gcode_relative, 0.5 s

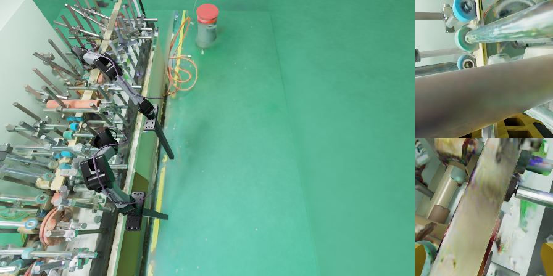R 448 -684 978, 28 -58 -76, -93 -37 -7, 90. L 286 -63 981, 88 -24 -41, -41 8 -91, 6. Camera -406 389 2034, 1 -42 -91, -100 -2 0

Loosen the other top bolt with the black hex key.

T1 G91 G1 X0.0 Y0.0 Z0.0 A0.0 B0.0 C0.0 S89.7
T2 G91 G1 X-19.7 Y5.5 Z-0.2 A1.2 B-0.6 C-12.1 S0.0
